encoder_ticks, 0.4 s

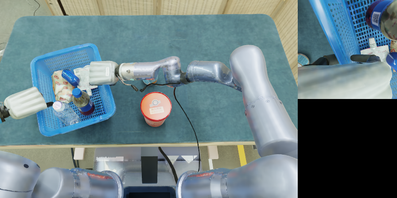R joints 82 -101 34 -61 -156 14 26, 391 172 133, 13 6 -99, -3 100 6, 14, tips 1 102 108, -14 118 139, -21 84 90, -36 87 74, -51 84 64. L joints -22 -64 11 -54 126 91 6, 288 391 132, 14 -4 -99, 42 -90 10, 10, tips 6 99 109, 28 111 141, 29 83 90, 42 89 75, 56 85 62. Camera -17 8 841, 43 -1 -90, 0 -100 1
2983,895,2430,1358,273,2206,2338,14,1,102,108,-14,118,139,-21,84,90,-36,87,74,-51,84,64,1802,1320,2178,1429,3482,3079,2113,10,6,99,109,28,111,141,29,83,90,42,89,75,56,85,62

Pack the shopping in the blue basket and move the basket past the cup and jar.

2938,1032,2451,1176,297,2116,2361,0,0,101,109,-14,118,139,-21,84,90,-36,87,74,-51,84,64,1719,1440,2181,1281,3497,3038,2101,0,6,99,109,28,111,141,29,83,90,42,89,75,56,85,62
